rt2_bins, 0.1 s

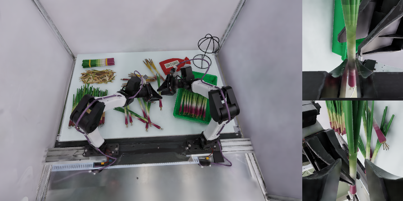R 319 -60 130, 17 89 -43, -1 -43 -90, 42. L 275 -50 129, 24 -87 -43, 2 -44 90, 13. Camera -169 13 963, 45 -1 -89, -5 -100 -1

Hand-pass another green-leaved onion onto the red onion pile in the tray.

0 129 128 128 128 128 128 141 128 127 128 128 128 128 222
